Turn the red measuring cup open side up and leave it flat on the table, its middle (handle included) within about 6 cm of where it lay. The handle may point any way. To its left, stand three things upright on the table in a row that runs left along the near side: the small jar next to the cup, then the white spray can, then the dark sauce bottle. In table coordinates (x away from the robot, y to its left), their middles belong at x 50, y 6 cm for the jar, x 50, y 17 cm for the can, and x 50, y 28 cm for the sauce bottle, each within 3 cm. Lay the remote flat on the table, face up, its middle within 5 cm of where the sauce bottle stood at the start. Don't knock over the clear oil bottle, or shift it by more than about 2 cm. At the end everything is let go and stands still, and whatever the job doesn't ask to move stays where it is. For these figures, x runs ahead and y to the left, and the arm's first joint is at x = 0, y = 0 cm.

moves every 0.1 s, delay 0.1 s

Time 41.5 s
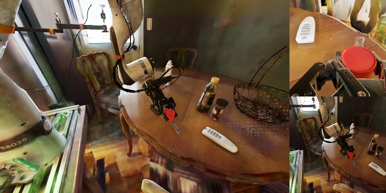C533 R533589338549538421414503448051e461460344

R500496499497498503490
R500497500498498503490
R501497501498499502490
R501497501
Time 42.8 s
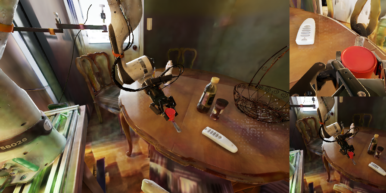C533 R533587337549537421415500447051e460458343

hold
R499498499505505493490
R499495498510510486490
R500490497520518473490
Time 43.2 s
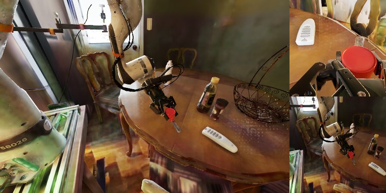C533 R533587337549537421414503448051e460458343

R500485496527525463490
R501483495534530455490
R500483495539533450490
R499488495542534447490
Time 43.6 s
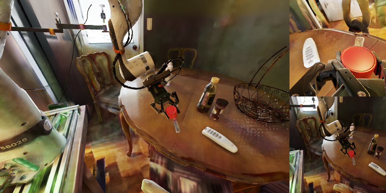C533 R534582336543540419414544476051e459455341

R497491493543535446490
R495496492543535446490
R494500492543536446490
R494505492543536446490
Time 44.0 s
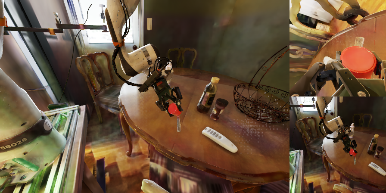C533 R536579334541549423452583528051e455450337

R494508493542534448490
R494507495531524462490
R496509495529523463490
R497508497522516473490
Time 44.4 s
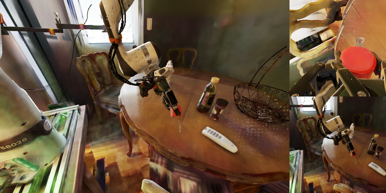C533 R535581333542557429508576565051e453446334

R498510497525519468490
R498509498520514474490
R498512497524518469490
R498511498519513476490
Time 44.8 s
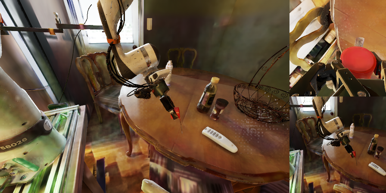C533 R536583332546558433542553574051e453446334

R499514497523517471490
R499513498519513477490
R498516499520514476490
R498520499520514475490
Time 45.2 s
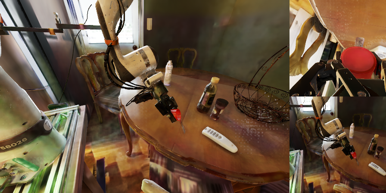C533 R536584331550558436565524572051e453446334

R494524504515510481490
R491528508510505489490
R489531512505501495490
R490532513503499498490
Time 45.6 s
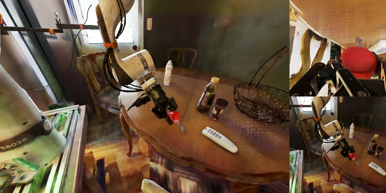C533 R534588331553557437575503566051e453447336

R492533513
R494533512
R496532510
R497533509
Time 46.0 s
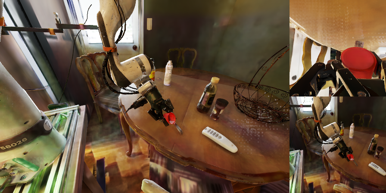C533 R531592334554556438575501566051e454450340

R498529507
R499525505e508516513
R500522504e507514510
R500519503
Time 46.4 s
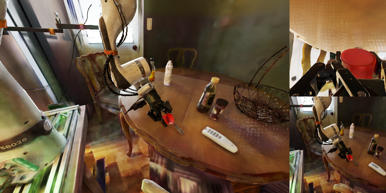C533 R531595335555556438575501566051e455452342

R500518502
R500517502
R500516502
R500513501
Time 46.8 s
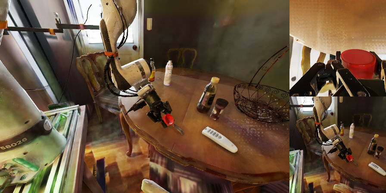C533 R531597336555556438575500567051e455454343

R501508500501500501517
R501503500501500501517
R501500500501500500517
R501496499500500500512
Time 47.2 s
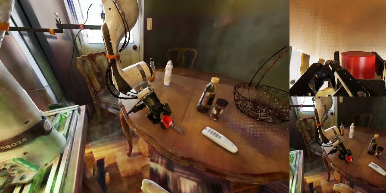C533 R530601336554558439574501567061e457456345

R501494499
R501493500
R500493500
R500494500
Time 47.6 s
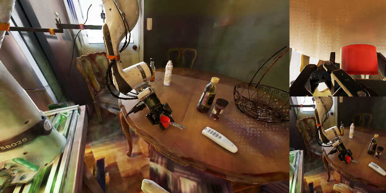C533 R531602336554558439574500567069e457456345

R499494500
R499494499
R499495499
R498496498
R497497498
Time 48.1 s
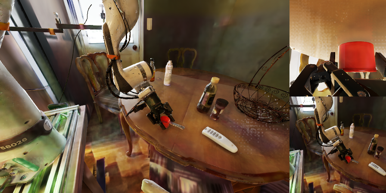C533 R531601336555558440575499567069e457456344

R496498498
R497499498
R498499499
hold
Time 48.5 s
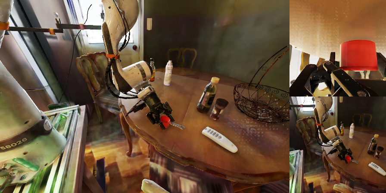C533 R531600336555558439574500567069e456455344

hold
hold
hold
hold
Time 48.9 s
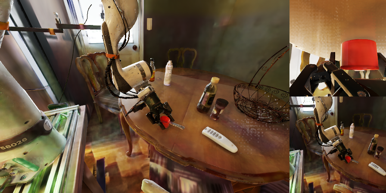C533 R531600336555558439574501567069e456454343

R497490504
R493480508
R492460516501498502512
R490444522502497504512
R509434525505490511512
R527429526508484517500
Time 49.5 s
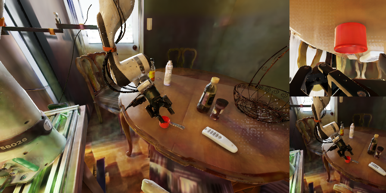C533 R531590341556559441571502570081e452449339

R543432525510479523500
R552437523512476526500
R554446523512476526500
R543463521510481519500
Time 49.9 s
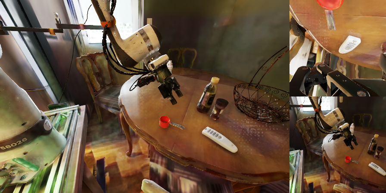C533 R543569348552574457554511583083e445437325

R541471525509482517500
R531484525507486513500
R537484529508484515500
R534487527508487512500
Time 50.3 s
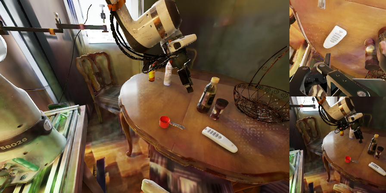C533 R553557351544585470537513592083e444435318

R544482529509484514500
R541488525508487511500
R552487529508484514505
R543495524506488512505
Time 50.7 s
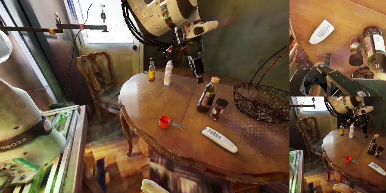C533 R560550356537591481522511597083e445435316

R553491530507484516500
R559493532507483518500
R566494536509481519500
R562500533508485516500
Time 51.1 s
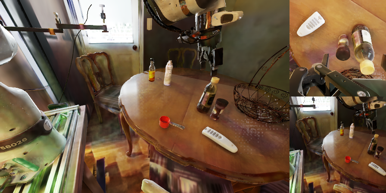C533 R572542361523597492502508600088e454440317

R554509530507489513500
R539515524505494509500
R527517520504497506500
R518515517504499503500
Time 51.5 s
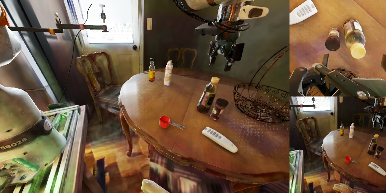C533 R584540365512599498489503599088e466450318

R512512514504500502500
R509509511503501502500
R507508510503502502500
R508507508
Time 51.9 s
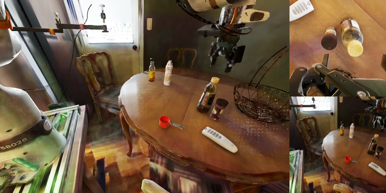C533 R585542367510599500488502599088e470454319

R507505506
R505502504
R502499502
R500497501
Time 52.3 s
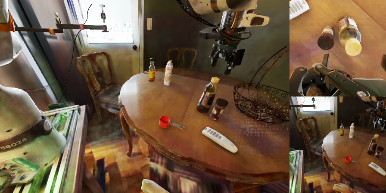C533 R587544369509600502489499599088e472457320

R498497501
R498498500
R498500498
R498500497
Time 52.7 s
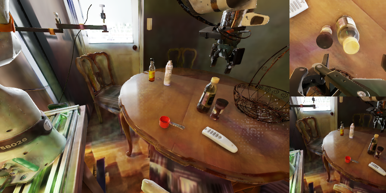C533 R588543370510600502489499599088e472457320

R498500497
R498500497
R498500497
R498500498
R498500499
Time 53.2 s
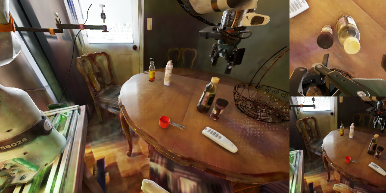C533 R588543369510600502489499599088e472457320

R497500499
R497500500
R498499499
R498499499
R499498499
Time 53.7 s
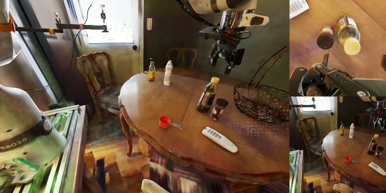C533 R587544369509600501489500599088e472457320

R499498499
hold
hold
hold
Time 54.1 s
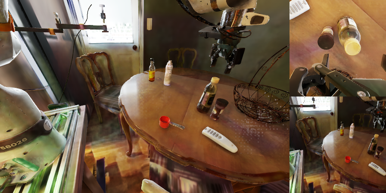C533 R587543369509600501489500599088e472456320

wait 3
R501509501
R500518501
R501525502
R503529502
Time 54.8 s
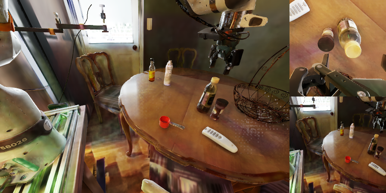C533 R586545369509600501489500599088e472456320

R506529502
R509528502
R510523502
R511519503
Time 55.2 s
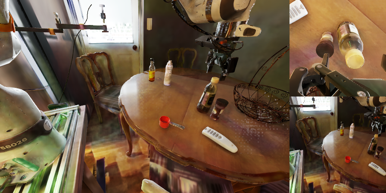C533 R585552369508600501489500599088e472457320

R510513503
R510509503
R510506502
R510505502
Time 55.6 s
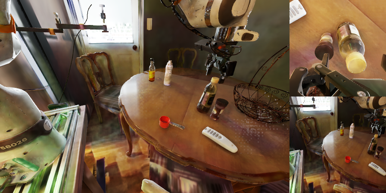C533 R585555369508600501490500599088e473458321

R510505502
R510505502
R509505502
R507504501
R506502501499499499460
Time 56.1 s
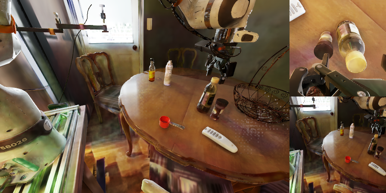C533 R586556369509600501489500599088e474459321

R505500501500499499460
R503499502500500500460
R501499502500500500460
R499499501500500500460
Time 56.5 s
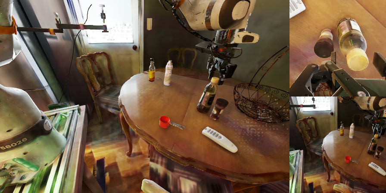C533 R588556369510599501489500599061e474460321

R498499501500500501460
R497500501500500501460
R498500500500500501463
R498500499500500501466
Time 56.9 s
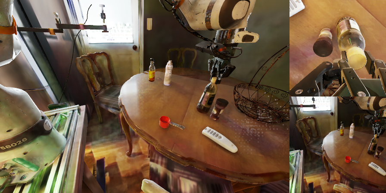C533 R588556370511599501489500599034e474460321

R498500499500500501466
R498500499500500501466
R498500499
R498500499
R498500499
R498500499
R498493499
R498486499
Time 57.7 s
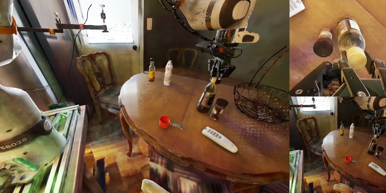C533 R588556369510599501489500599034e475460321

R499478500
R501470500
R502471501
R503474501
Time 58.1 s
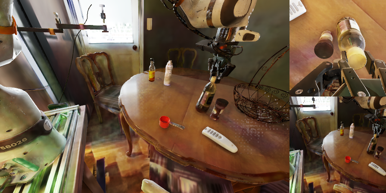C533 R587554369508600500489500599034e475460321

R501479500
R500482499
R500483499
R500483499
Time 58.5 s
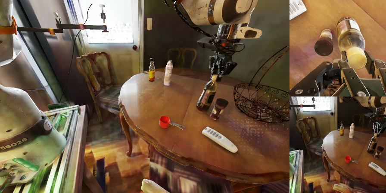C533 R588553369508600501489500599034e474460321

R500485499
R499488499
R498494499
R497500499
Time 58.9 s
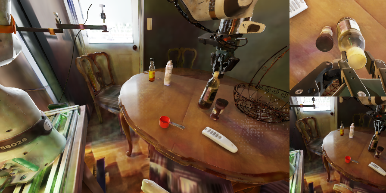C533 R588548369510599501489500599034e473458320

R497504500
R497505500
R498504500
hold
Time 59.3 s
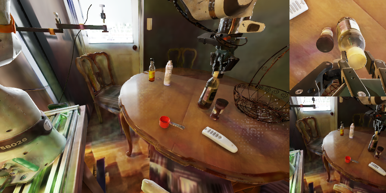C533 R587549369509600501489500599034e473458320

hold
R502498501
R502498501
R502499501
